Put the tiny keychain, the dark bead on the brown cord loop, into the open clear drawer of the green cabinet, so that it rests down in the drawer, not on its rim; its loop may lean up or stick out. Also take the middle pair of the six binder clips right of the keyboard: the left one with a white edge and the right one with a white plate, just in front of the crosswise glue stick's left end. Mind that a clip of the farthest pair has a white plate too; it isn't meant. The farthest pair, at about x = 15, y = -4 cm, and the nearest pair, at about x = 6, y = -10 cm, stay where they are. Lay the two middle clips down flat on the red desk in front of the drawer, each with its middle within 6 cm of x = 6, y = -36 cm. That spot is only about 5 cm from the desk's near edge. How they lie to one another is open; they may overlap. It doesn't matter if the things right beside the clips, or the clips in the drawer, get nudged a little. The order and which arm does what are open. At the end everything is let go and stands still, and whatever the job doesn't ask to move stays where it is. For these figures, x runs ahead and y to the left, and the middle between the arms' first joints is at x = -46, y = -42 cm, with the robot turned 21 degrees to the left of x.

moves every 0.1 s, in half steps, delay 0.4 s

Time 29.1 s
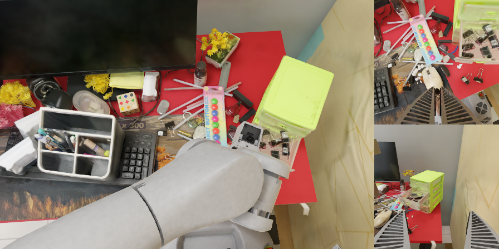C570 R587648243495538592600498506119e574605080 L521669284501597523591509461009e463543222

L586502524509554508500
L584526525508550506500
L580548526508546506500
L552564517503526503500
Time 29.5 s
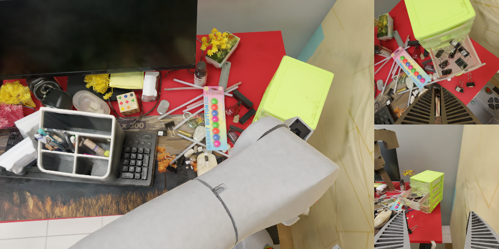C570 R587648243495538592600498506119e574605080 L536664292507595530569517430009e477541222

L529568505500508500500
L509556501e509550508
L505540496e498538507
L496526495
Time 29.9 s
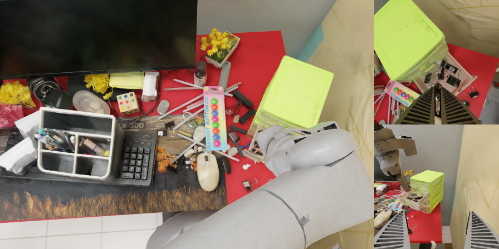C570 R587648243495538592600498506119e574605080 L551669299513594533543524413009e490546220

L494512500
L496502501
hold
hold
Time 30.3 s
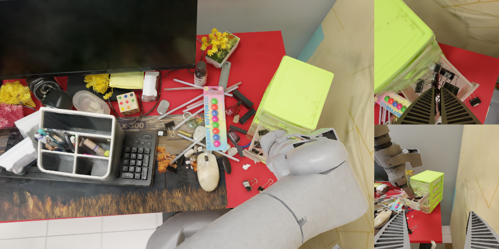C570 R587648243495538592600498506119e574605080 L554678299514593532541524412009e493554221

hold
L499502498500500500514
L500500500500500500513
L500500500500500500508
hold
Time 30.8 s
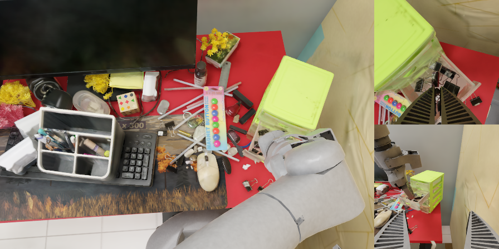C570 R587648243495538592600498506119e574605080 L554679299514594533541524412009e493555221

hold
hold
L499484498
L498468494
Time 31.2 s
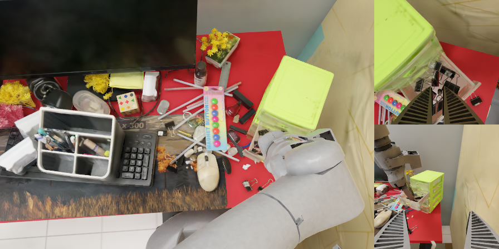C570 R587648243495538592600498506119e574605080 L553679299514593533541524412020e493555221

L496438489
L492418484
L482420470
L473430456
L474452460
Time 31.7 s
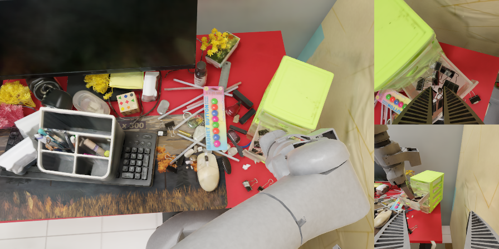C570 R587648243495538592600498506119e574605080 L553675298514594533541524412020e491552221

L480466473
L491484486
L498494494
hold
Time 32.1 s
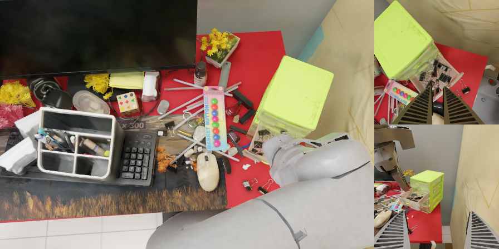C570 R587648243495538592600498506119e574605080 L550661291514593533541525412020e482542221

hold
hold
hold
hold
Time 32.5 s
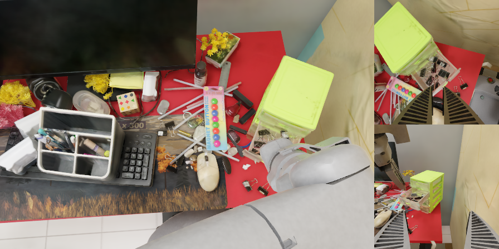C570 R587648243495538592600498506119e574605080 L548658289514593533541525412020e478539221

hold
hold
hold
hold
hold
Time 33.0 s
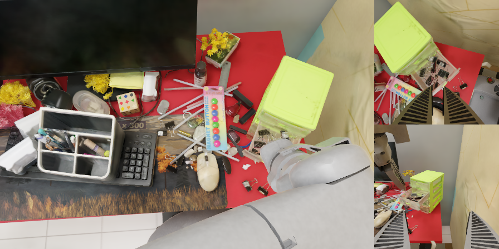C570 R587648243495538592600498506119e574605080 L549658289514593533541525412020e478539221

hold
hold
hold
hold
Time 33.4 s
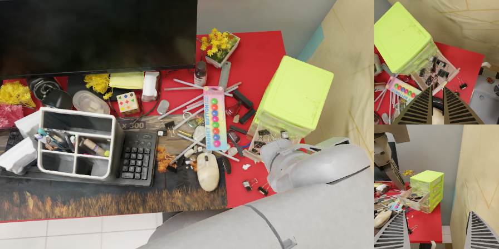C570 R587648243495538592600498506119e574605080 L549658289514593533541524412020e478539221

hold
hold
hold
hold
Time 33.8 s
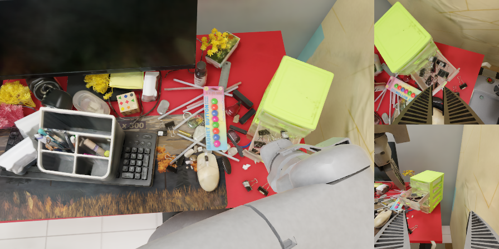C570 R587648243495538592600498506119e574605080 L549658289514594533541524412020e478539221

done
